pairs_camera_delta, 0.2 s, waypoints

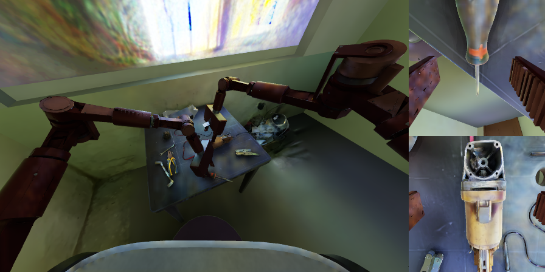R 32 -8 696, -18 74 65, -38 -66 65, 92. L 33 187 624, 32 71 62, 32 -70 63, 57. Base. Camera 663, -2 -67 -74

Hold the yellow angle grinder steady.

R: position x=+0 y=+0 z=+0 rotation rx=+0.0 ry=+0.0 rz=-0.1 | L: position x=+1 y=+3 z=+4 rotation rx=-0.2 ry=+0.1 rz=-0.3 grip=-2 | base forward=+0 left=+0 turn_left=+0.0
